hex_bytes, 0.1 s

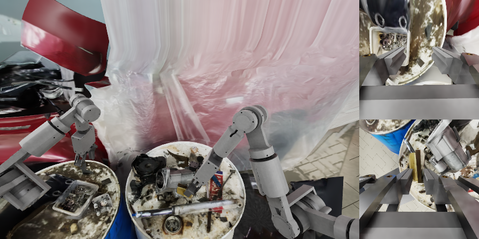R 33 574 364, -37 93 5, 44 13 89, 22. L -444 635 545, -23 97 3, 18 2 98, 53. Base. Camera 786, -1 58 82, 100 1 0

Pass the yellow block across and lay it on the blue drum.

8717FF7A27CD8328C4FFF80080080080080080044D800800800
